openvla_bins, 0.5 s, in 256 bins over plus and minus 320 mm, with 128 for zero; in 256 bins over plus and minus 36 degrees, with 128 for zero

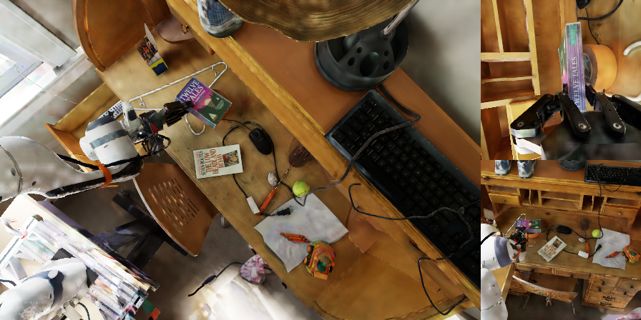R -177 -186 835, 83 -45 34, -26 23 94, 31. Camera 1091, 0 -8 -100

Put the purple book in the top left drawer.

128 128 128 129 128 128 2
